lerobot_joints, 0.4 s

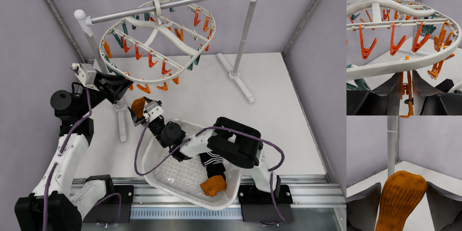R joints 66 123 63 81 25 -14, 301 175 217, 73 60 32, 62 -78 4, 63. L joints 5 58 39 39 55 -17, 311 187 354, 61 -76 20, -78 -62 1, 15. Camera -113 10 856, 49 4 -87, 0 -100 -4
{"right_j1.pos": 66.1, "right_j2.pos": 123.1, "right_j3.pos": 63.3, "right_j4.pos": 81.0, "right_j5.pos": 25.1, "right_j6.pos": -13.7, "right_grip.pos": 71, "left_j1.pos": 4.7, "left_j2.pos": 58.3, "left_j3.pos": 39.0, "left_j4.pos": 39.1, "left_j5.pos": 54.7, "left_j6.pos": -17.0, "left_grip.pos": 17}

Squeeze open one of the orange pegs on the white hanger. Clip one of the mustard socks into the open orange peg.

{"right_j1.pos": 65.9, "right_j2.pos": 121.8, "right_j3.pos": 65.1, "right_j4.pos": 84.1, "right_j5.pos": 24.0, "right_j6.pos": -14.2, "right_grip.pos": 53, "left_j1.pos": 4.7, "left_j2.pos": 58.3, "left_j3.pos": 39.0, "left_j4.pos": 39.1, "left_j5.pos": 54.7, "left_j6.pos": -17.0, "left_grip.pos": 0}
